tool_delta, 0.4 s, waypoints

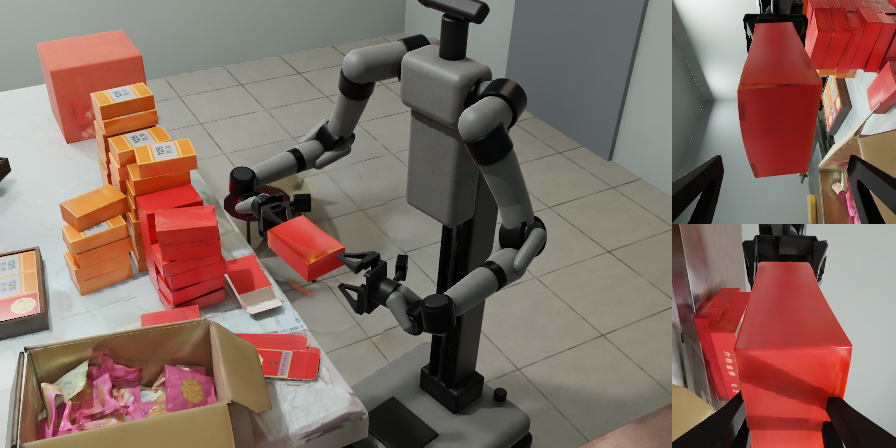R -107 997 1422, 53 2 -85, 1 -100 -1, 39. L 16 1004 1288, -78 2 62, 2 100 0, 79. Base. Camera 1369, 0 56 83, 100 0 0

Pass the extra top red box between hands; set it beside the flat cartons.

R501502501499501500461 L500493504502503501499 B500500500
